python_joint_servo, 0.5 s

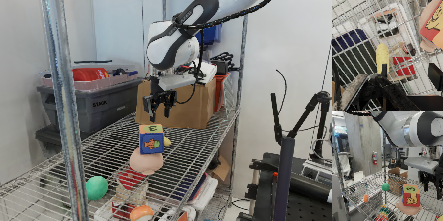R joints -6 48 -10 -84 5 135 9, 720 -187 141, 7 -7 -99, 41 91 -4, 62. Camera 305 617 469, 41 -85 -31, -90 -44 0
arm.servo_j([-0.105, 0.830, -0.170, -1.458, 0.091, 2.363, 0.151])
arm.gripper.move(0.062)

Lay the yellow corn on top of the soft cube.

arm.servo_j([-0.206, 0.991, -0.124, -1.309, 0.127, 2.427, 0.047])
